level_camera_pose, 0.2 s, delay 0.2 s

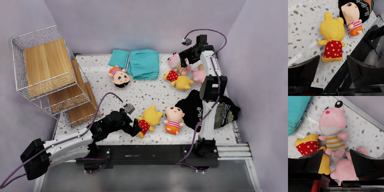R 289 871 730, -30 80 51, 85 -2 52, 88. L -59 883 290, 72 54 44, 67 -37 -65, 89. Camera 980, -1 88 47, 100 1 0
R572718433470580551585498552088 L485721323572554544567463435089

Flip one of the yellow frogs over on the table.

R572718433470580551585498552089 L488724323572553545567465435089
